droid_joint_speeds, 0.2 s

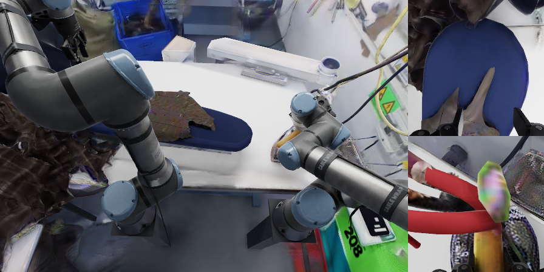R joints -54 -61 -146 -63 62 91, 349 -373 134, 27 -39 -88, -82 -57 0, 32. L joints -54 -100 -78 -99 95 -55, 498 524 340, -14 0 -99, 99 0 -14, 59. Camera -187 40 953, 51 1 -86, 3 -100 1

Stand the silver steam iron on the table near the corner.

[0.00, 0.00, 0.01, -0.01, 0.00, 0.00, 1.00, 0.00, 0.00, 0.00, 0.00, 0.00, 0.00, 0.32]
